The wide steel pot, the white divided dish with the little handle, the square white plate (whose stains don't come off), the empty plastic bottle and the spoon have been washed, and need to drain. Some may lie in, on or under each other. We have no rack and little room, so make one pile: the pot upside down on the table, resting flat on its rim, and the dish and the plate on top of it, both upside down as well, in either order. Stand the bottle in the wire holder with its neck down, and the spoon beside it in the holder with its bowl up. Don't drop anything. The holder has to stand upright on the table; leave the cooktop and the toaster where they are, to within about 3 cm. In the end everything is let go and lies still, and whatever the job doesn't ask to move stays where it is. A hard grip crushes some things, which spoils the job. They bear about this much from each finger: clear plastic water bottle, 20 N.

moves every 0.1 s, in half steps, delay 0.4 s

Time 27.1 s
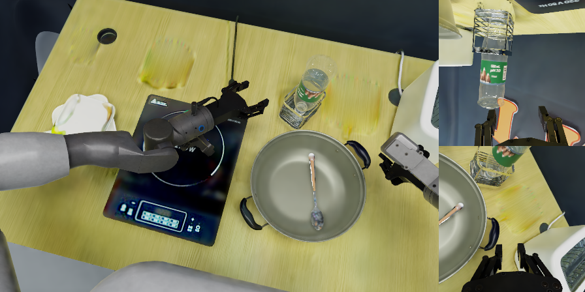C568 R587671317485569570559450563022e597646192 L519674352578527557438518577061e400621288

R484512500496468476500 L431506486485482489492
R484512500496468476500e532466521 L430510484483482490492
R486512501498468476500e530466521 L431510486483484488492
R486514501498468476500 L431510486485484487492
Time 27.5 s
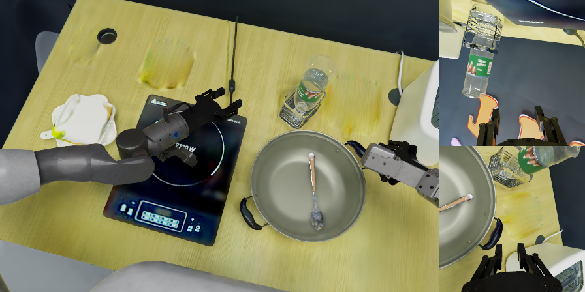C568 R583673317482574565534442574022e603640195 L504675350573528562432530567050e391619280

R485514499498470476500 L431512486485482489492
R485516498498468476500 L431516486483480488492
R484516496499468478500 L433516486483480488492
R486518495499468478500e515478519 L432516484483482488492
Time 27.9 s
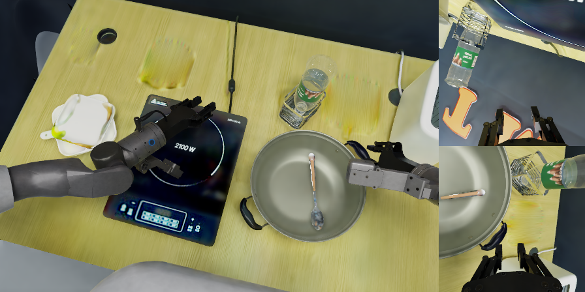C568 R579676316480578559505441580022e608635199 L490677348568530567428544553039e383616273

R486520493498468476500e515478519 L432516484483482488492
R486520493500468475500 L431520486483480488494
R484520492499468478500 L433520486483480488500
R483522490499468478500 L432520484483480488500
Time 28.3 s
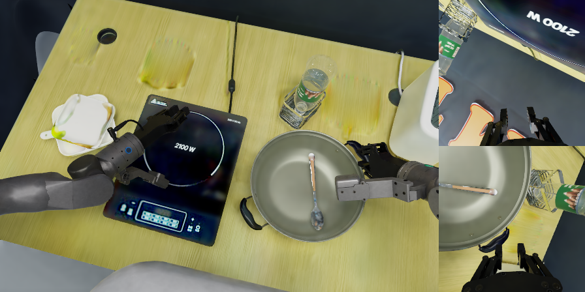C568 R575680315481583553473444578022e610632204 L474680345560533573426558535027e378611266

R483522490499468478500 L432522484480480486500
R478524485499468478500 L432524484480480486500
R480524484501468477500 L432522484483482488500
R477526481499466480500e504490509 L434524481481482488500
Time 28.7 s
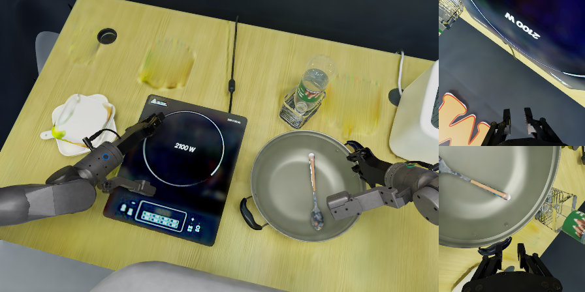C568 R573684314484586549449450570022e612630207 L461683343553537576428567518021e374607261

R476528479499466480500e505490511 L432524484481480488500
R482528478501468477500 L433524486481478488500
R479530474501468477500 L432524484481478488500
R476530471501468477500 L431524486481480488500
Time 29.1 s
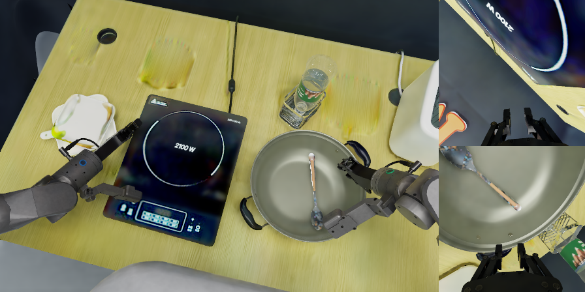C568 R569690310487589545426461556022e612630209 L447687340546542578434575498021e372602256

R472532470499468478500 L429524487481480488500
R471534466499466478500 L429522489481480488500
R473534465499466478500 L429524487481480488500
R472536462499468480500 L427522489481478488500
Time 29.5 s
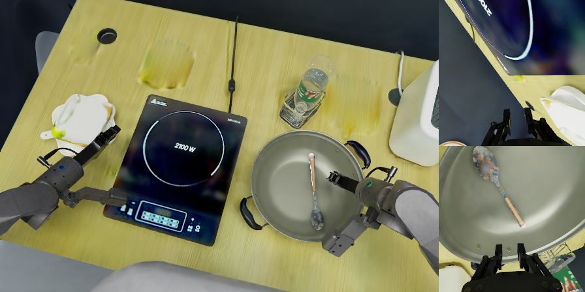C568 R566696305493590543410476536022e612629210 L434692337538549578444579477021e371597253

R469538458499468480500 L427522489481478488500
R478526468497482488500 L434516491481480490500
R486510487498494499500 L443512495486484493500e502480501
L456508498488488495500e503484505
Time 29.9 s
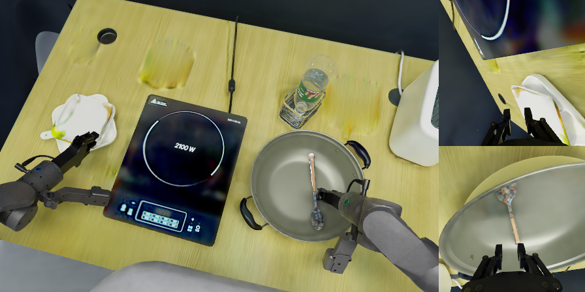C568 R562702299499591542401493513022e611631210 L420697334532557576456580458021e370593250

L476508496493494498500
L479506497495494497500
L477506497493492496500
L475504498493492498500
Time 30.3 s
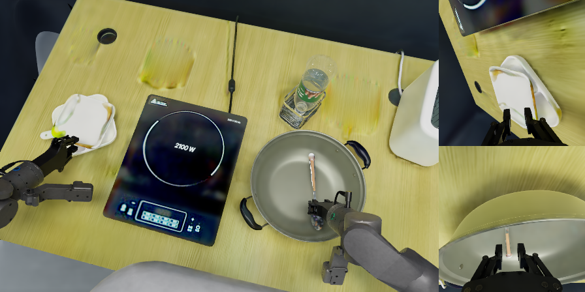C568 R559706295501591541400500502022e610632210 L407700332526565572470576442021e370589248

L480502501496494499500
L484502502
L486500501498496499500
L488500501495496497500
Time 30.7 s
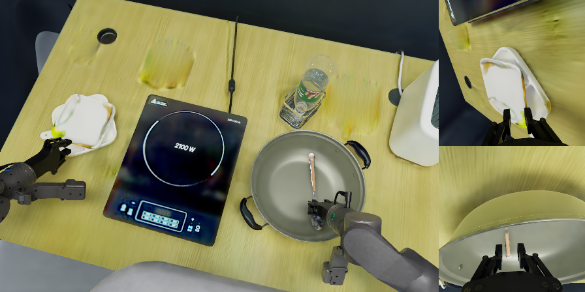C568 R559706295501591541400500502022e610632210 L403702331525567570474574438021e370588248

L488502501496496499500
L486500503498496499500
L492500502
L495498503
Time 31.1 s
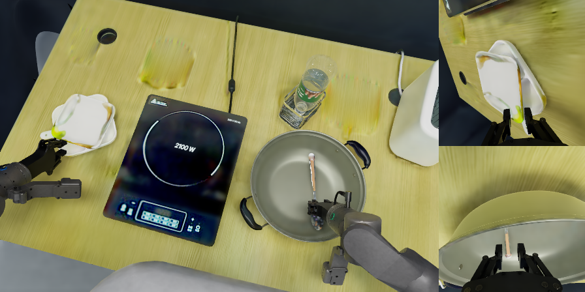C568 R559706295501591541400500502022e610632210 L400703331524569569476573435021e370587248

hold
hold
R503518505
R505534511
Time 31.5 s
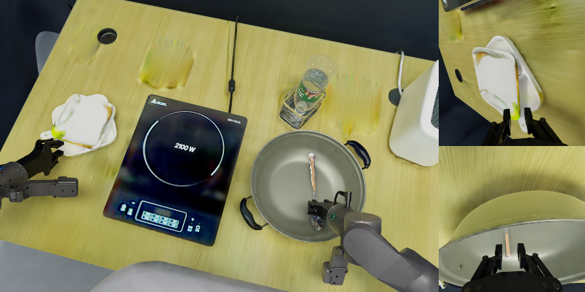C568 R559706295501591541400500502022e610632210 L398703331523570568478572434021e370587248

R506534509
R504528507
R504524507
R503520505
R503516505
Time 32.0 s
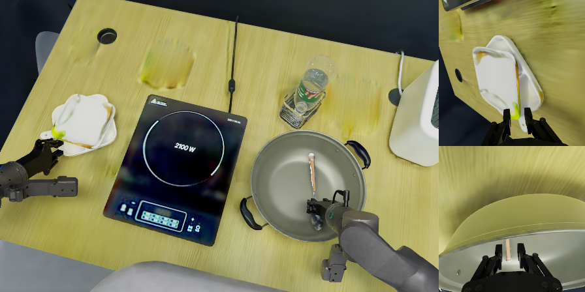C568 R559711297501591541400500501022e609633211 L398703331523570568478572434021e370587248

R501510504
R501508504
R501510506
R501512506
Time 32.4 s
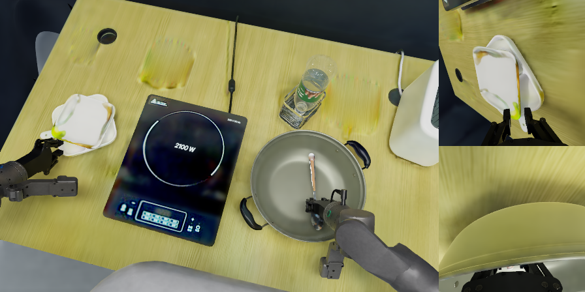C568 R560715298501591541400500502022e608635212 L398703331523570568478572434021e370587248

R502512508
R501506506
R501502504
hold
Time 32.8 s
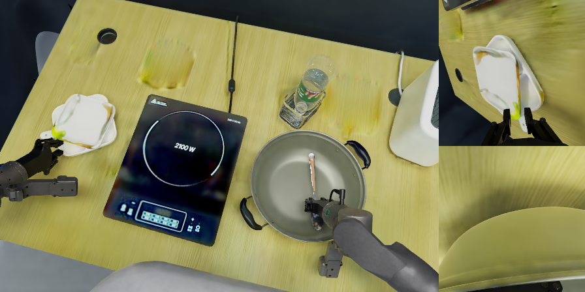C568 R560717298501591541400500502022e608636212 L398703331523570568478572434021e370587248

hold
R502498501
R502498501
hold
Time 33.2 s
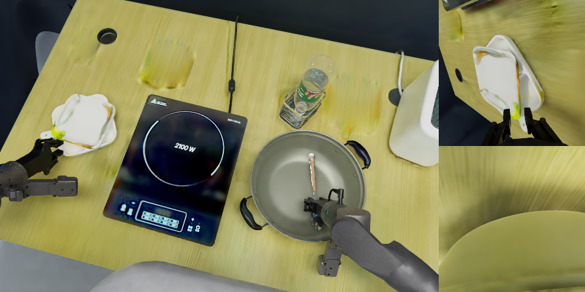C568 R560718299501591541400500502022e607636213 L398703331523570568478572434021e370587248

R502500501502500500493
R502502501500500500493
R500506500500500500490
R500506502500500500493
R498506500500500500493
R498506500
R498504500500500500492
R500502500500500500493
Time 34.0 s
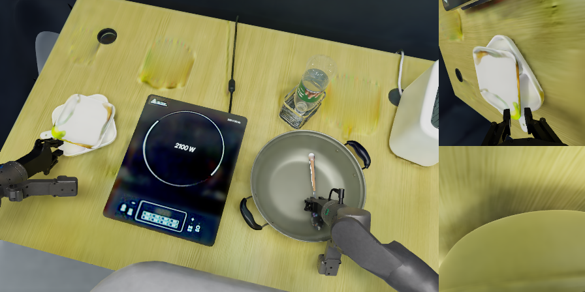C568 R560719299501591542400500502012e607636213 L398703331523570568478572434021e370587248

R500502500500500500495
R498502500500500500495
R498502500500500500495
R500488498
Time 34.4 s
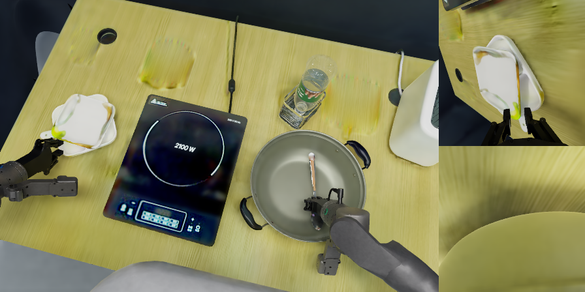C568 R560719300501591542400500502006e607636213 L398703331523570568478572434021e370587248

R500472498
R502448501
R503434505
R504424507
R501418506
R504416507
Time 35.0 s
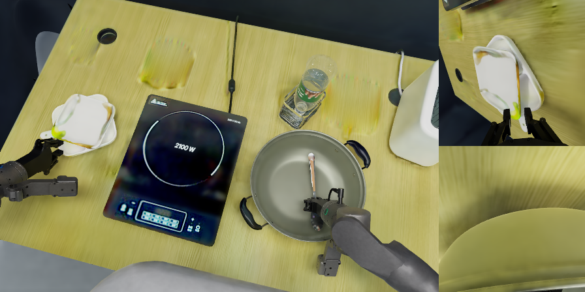C568 R559716299501591541400500502006e608636213 L398703331523570568478572434021e370587248

R504416507
R504448507
R502478508
R502496501
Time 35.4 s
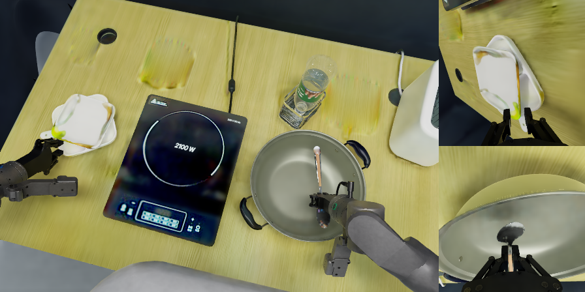C568 R559702299501591540400500502006e610632213 L398703331523570568478572434021e370587248

R502496501
hold
hold
hold
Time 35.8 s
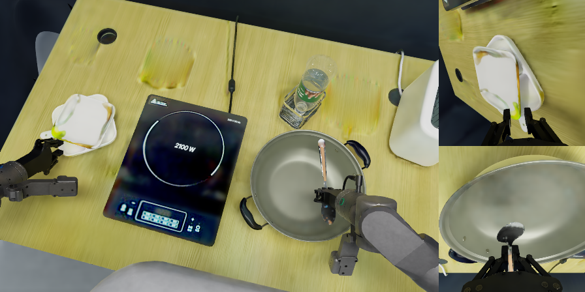C568 R560694299501591541400500502006e611630214 L398703331523570568478572434021e370587248

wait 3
R498490511493506514495
R495478520486514528495
R502470533489518531495
R500470533489516531495
R499472531489518531495
R500472533491520531495e507482513
R497474530492520533495e508482508
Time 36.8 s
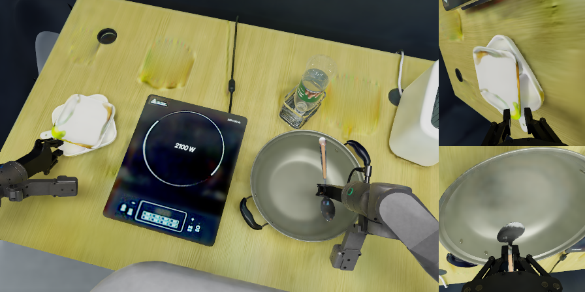C568 R559691301491593535401487508006e612628215 L398703331523570568478572434021e370587248

R502476526493520531495
R500476527494520532495
R498476525494522532495
R500478525493522531495
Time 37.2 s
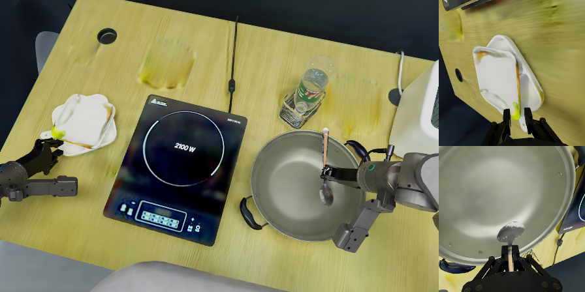C568 R557685307472591530409465522006e613626218 L398703331523570568478572434021e370587248

R497480523495522532495
R497482523495524532495
R497484519495524532495
R495484520495524530495
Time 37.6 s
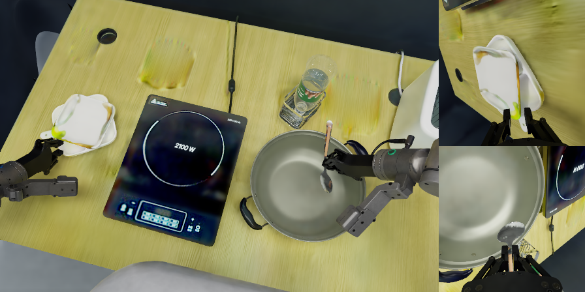C568 R556679312456584531424447537006e613625218 L398703331523570568478572434021e370587248

R496486517495524530495
R494484518497524532495
R496486517497524532495
R494488518497526530495
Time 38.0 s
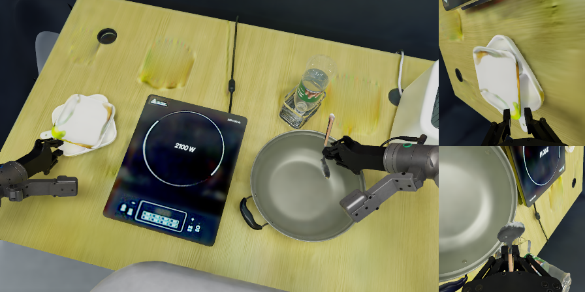C568 R555674317442573537445432549006e613626216 L398703331523570568478572434021e370587248

R496488516497526530495
R491488515497524530495
R493490514497526530495
R489488515497526530495
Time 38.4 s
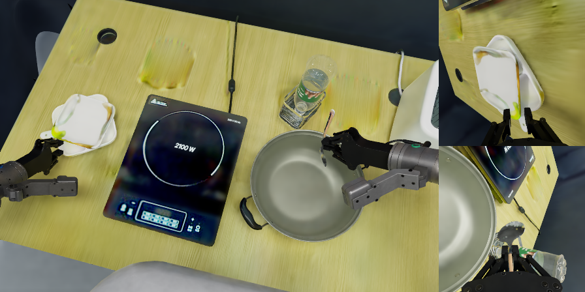C568 R553670321434559547472423557006e613627213 L398703331523570568478572434021e370587248

R489490513497524530495e484526477
R489490513497524532495e482528478
R489490513497526532495
R489492513495526530495
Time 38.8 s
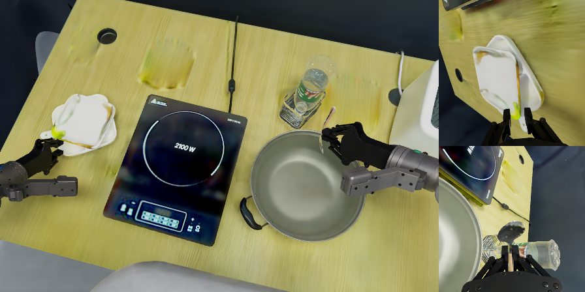C568 R552665326433544560504421561006e612630208 L398703331523570568478572434021e370587248

R487492514495526530495
R487492514497526530495
R484492512495524530495
R484494512495524530495
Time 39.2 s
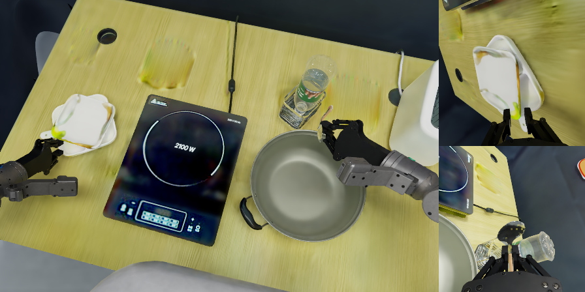C568 R551662329437532570528425560006e609634204 L398703331523570568478572434021e370587248

R487492514495526530495
R486494512493524531495
R487494514493524531495
R489496515494524532495
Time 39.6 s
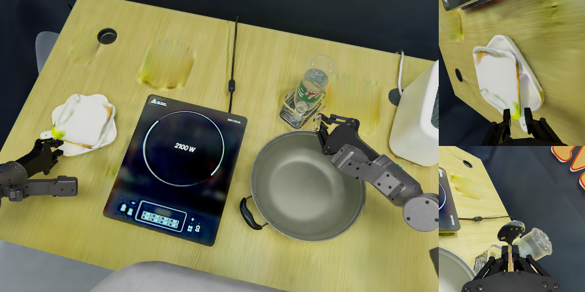C568 R549660332445521581554435554006e605639201 L398703331523570568478572434021e370587248

R487498514492522533495
R489500515489522531495
R490498517491522531495e442542498
R492500518492522533495e436542501
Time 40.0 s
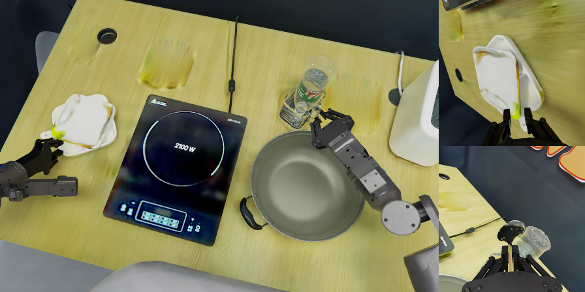C568 R547657336459513590578454543006e597647199 L398703331523570568478572434021e370587248

R494502518490522533495
R497504521489520531495
R500504525490520533495
R508510531490522533495
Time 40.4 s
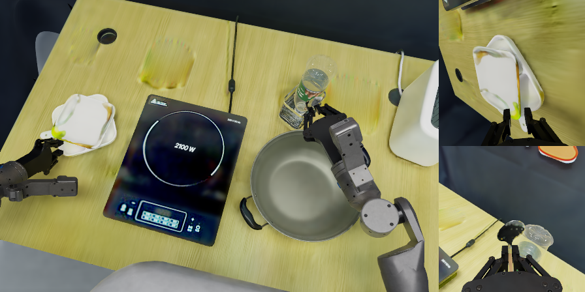C568 R545657340469511594591473533006e589653199 L398703331523570568478572434021e370587248

R512510534491520529495
R510506522494514518495
R511504518497510511495
R511506518498510511495
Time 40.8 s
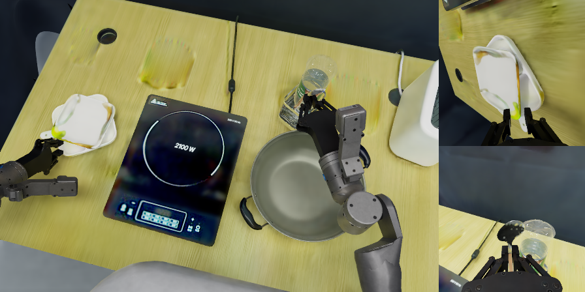C568 R545657344481513597598498520006e577659201 L398703331523570568478572434021e370587248

R510506516498510509495
R507504513498506507495
R507504513498506507495
R509504512499508506495
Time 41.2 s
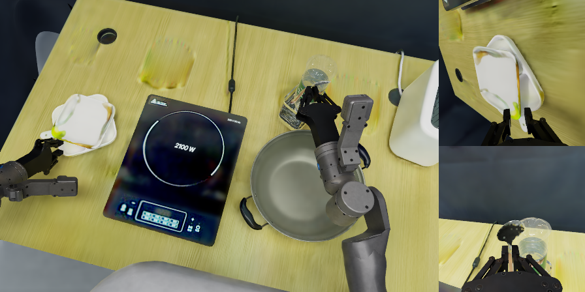C568 R548659349489514598599511510006e570662205 L398703331523570568478572434021e370587248

R505506511499506506495
R507506511498506507495
R506502507
hold
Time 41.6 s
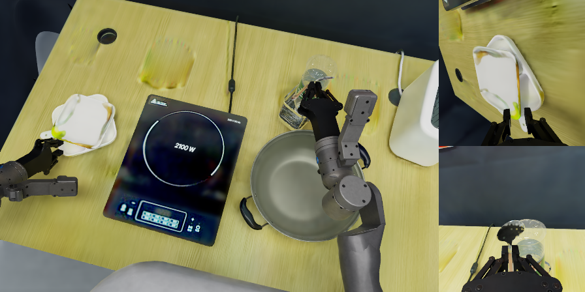C568 R549659352493514599599516505006e567663207 L398703331523570568478572434021e370587248

hold
hold
hold
R503524497500500502495
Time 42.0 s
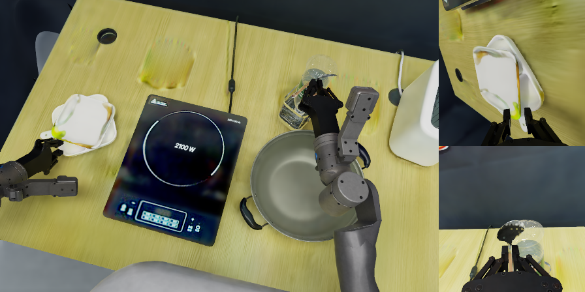C568 R551659353496515599598519501006e565663208 L398703331523570568478572434021e370587248

R507546496501502506495
R507566494500502508495
R503568497500500508495
R503568497500500508495
R503566497500500508495
R501544498
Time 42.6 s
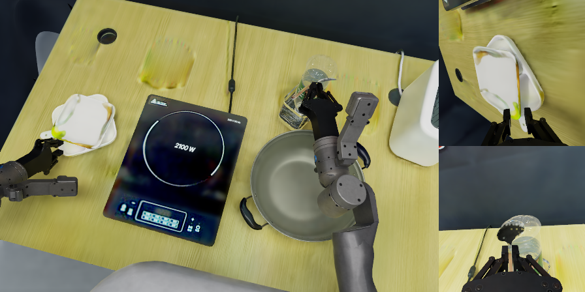C568 R552666353496513599597522501006e564664208 L398703331523570568478572434021e370587248

R501538498499500504495
R501536498501500506495
R501540498
R502532500501500504495
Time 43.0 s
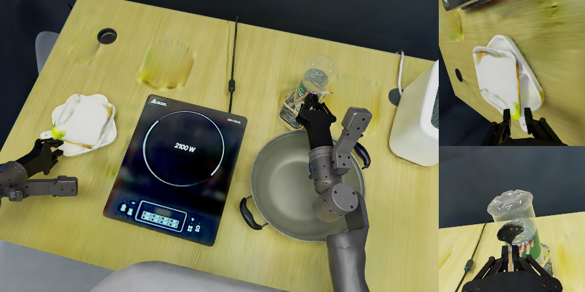C568 R553677353496513599596527501006e562664207 L398703331523570568478572434021e370587248

R500524500
R500518500
R500514500500500502495e512498505
R498512500e514498505
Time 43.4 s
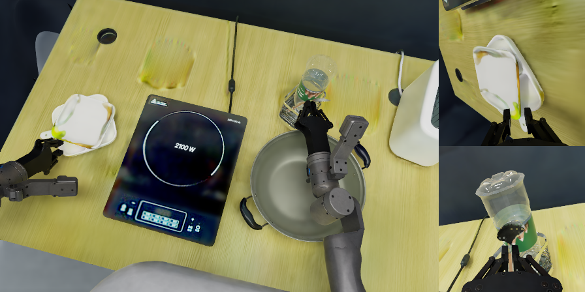C568 R553684353495512599595530501006e562664207 L398703331523570568478572434021e370587248

R500514500500500500495
R500514500
R500512500
R496504501
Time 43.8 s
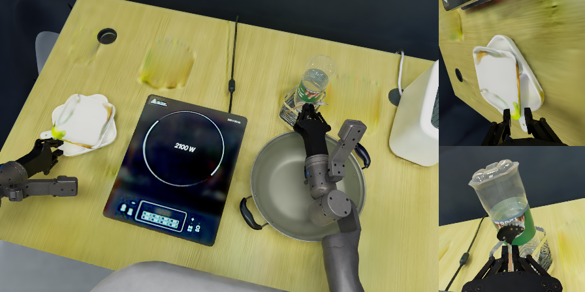C568 R553687353495511599595532501006e562664208 L398703331523570568478572434021e370587248

R496504499
R496504499
R496504499
R498504499
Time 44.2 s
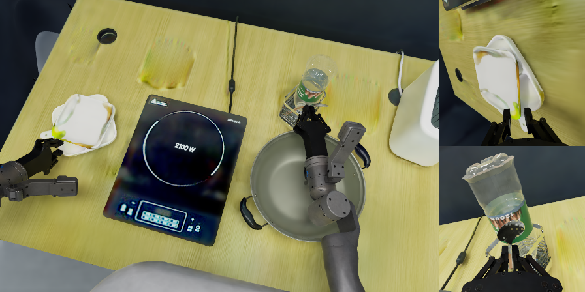C568 R554689353496511599595532500006e563664209 L398703331523570568478572434021e370587248

R498504499
R498502499
hold
R503502495500500502514
R506502492500500502508
R510500491500500500517
R513498493500500500511
R513496493500500500520
R512498491500502500515
R510494473502502500509
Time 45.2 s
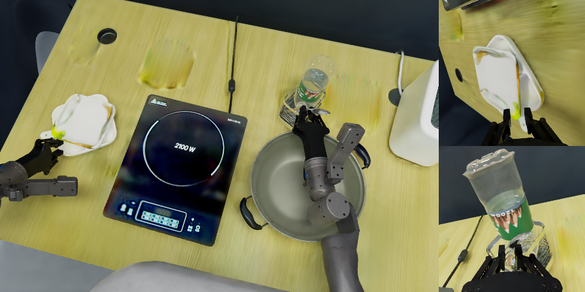C568 R553690352495511599594533501016e563664208 L398703331523570568478572434021e370587248

R508494457
R509494442
R509492434
R509486434499498496500
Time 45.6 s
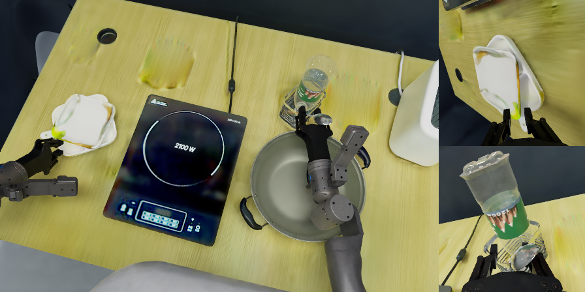C568 R555689350495511599594533501037e564664206 L398703331523570568478572434021e370587248

R509482436499496494500
R512466448498486484500
R510456456498478476500
R516446463499476471500
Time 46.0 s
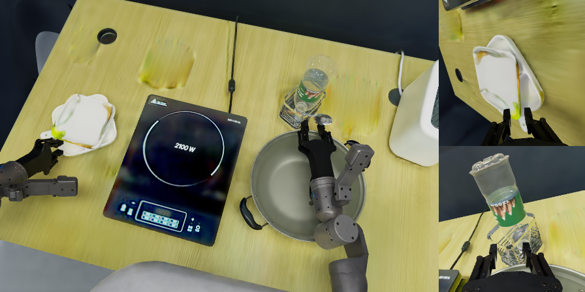C568 R555688339495511599595532502038e566662195 L398703331523570568478572434021e370587248

R512450464499474471500
R514450466499472471500
R514454466497472472500
R516456465498472474500
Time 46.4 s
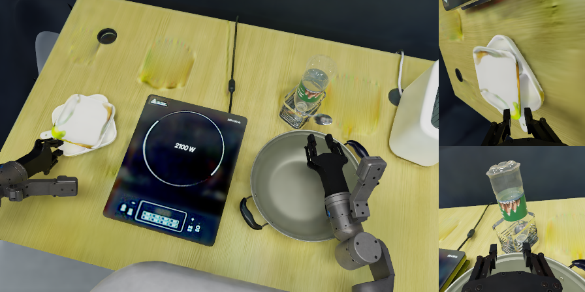C568 R557681329485514598597521512038e575657185 L398703331523570568478572434021e370587248

R516460463500470473500
R518466463500470473500
R520470464498470476500e550444494
R521474466499468478500e543448500
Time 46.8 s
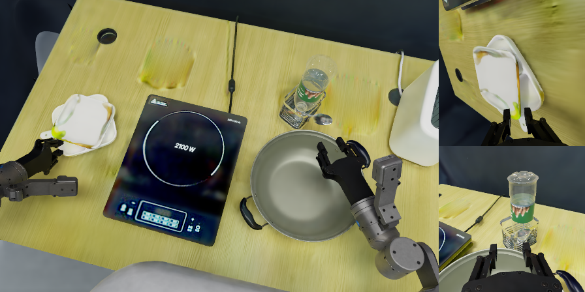C568 R559672322468521593595502532038e590647181 L398703331523570568478572434021e370587248

R521478468501468477500
R523486468501470477500
R522490466501468477500
R523496468503468479500
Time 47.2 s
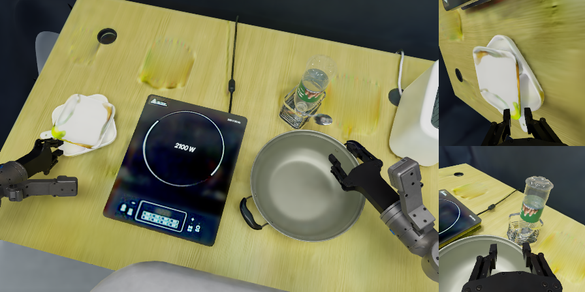C568 R562666313450530581582486556038e603634180 L398703331523570568478572434021e370587248

R525500469503468479500
R524504471505468478500
R522506474507468478500
R520514472507468478500
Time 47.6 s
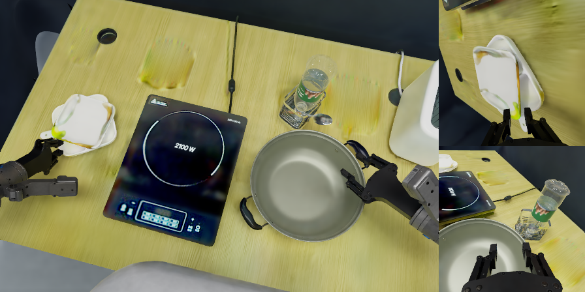C568 R565664306439537570566476571038e609625181 L398703331523570568478572434021e370587248

R520516474507470478500
R519518475508472475500
R517520477510472475500
R513524476508472475500e503502514
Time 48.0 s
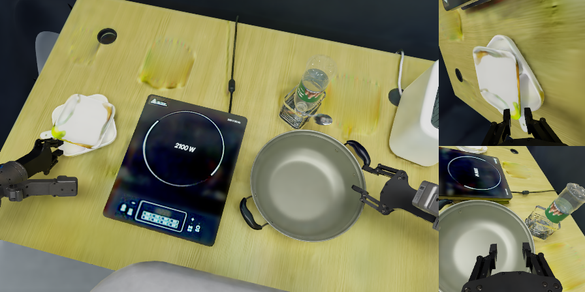C568 R569666299430545555542465583038e613620185 L398703331523570568478572434021e370587248

R511526479510472475500
R508524482510474475500
R508526482510476473500
R503526481511476470500
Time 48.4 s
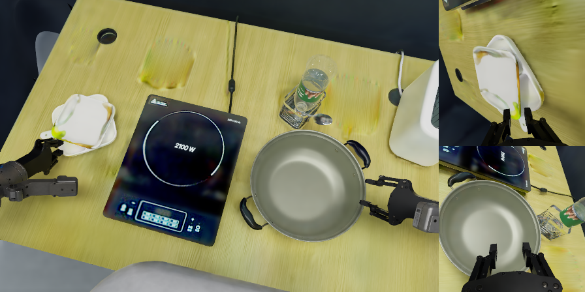C568 R572672293429556542517455588038e615618188 L398703331523570568478572434021e370587248

R502526481511476470500
R499528480509478471500
R500528482507480469500
R495526481507480469500
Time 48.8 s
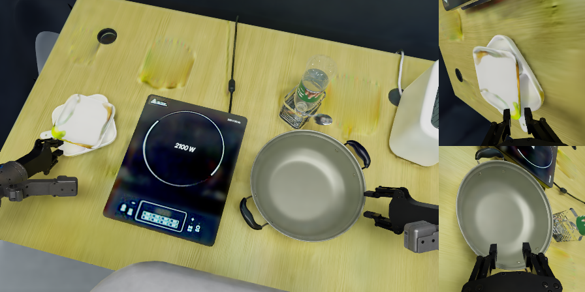C568 R575679288436569533487448584038e615618189 L398703331523570568478572434021e370587248

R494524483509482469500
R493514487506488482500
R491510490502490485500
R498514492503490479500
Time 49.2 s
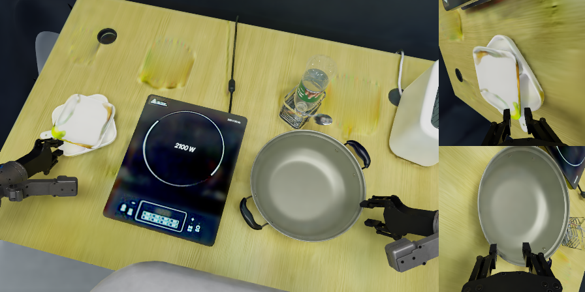C568 R576685285447580529466449579038e616617189 L398703331523570568478572434021e370587248

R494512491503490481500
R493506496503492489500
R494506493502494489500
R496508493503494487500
